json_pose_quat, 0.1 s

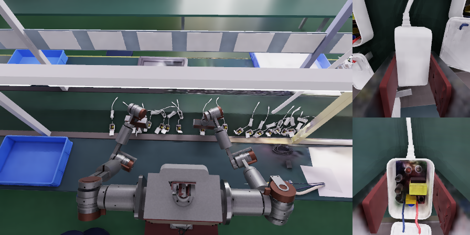R 573 -142 27, 21 -1 -98, -6 -100 -1, 34. L 550 331 31, 0 -1 -100, -13 -99 1, 24. Camera -127 9 1393, 50 3 -86, 4 -100 -2
{"right": {"position": [0.573, -0.142, 0.027], "rotation": [0.000, 0.994, -0.029, 0.107], "gripper": 0.034}, "left": {"position": [0.550, 0.331, 0.031], "rotation": [0.005, 0.998, -0.064, 0.000], "gripper": 0.024}}

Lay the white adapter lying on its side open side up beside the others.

{"right": {"position": [0.575, -0.160, 0.062], "rotation": [0.000, 0.994, -0.026, 0.107], "gripper": 0.023}, "left": {"rotation": [0.005, 0.998, -0.064, -0.001], "gripper": 0.012}}
